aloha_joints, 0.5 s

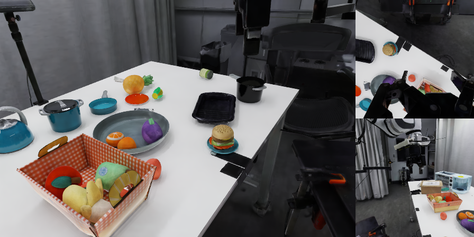R joints -2 -24 4 -136 -5 109 2, 409 -6 367, -6 -11 -99, -5 99 -11, 88. Camera 464 398 458, 12 -86 -49, -99 -13 -3
[-0.027, -0.424, 0.066, -2.374, -0.090, 1.903, 0.026, 1.00]

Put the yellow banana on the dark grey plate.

[-0.025, -0.266, 0.086, -2.258, -0.092, 1.949, 0.057, 0.62]
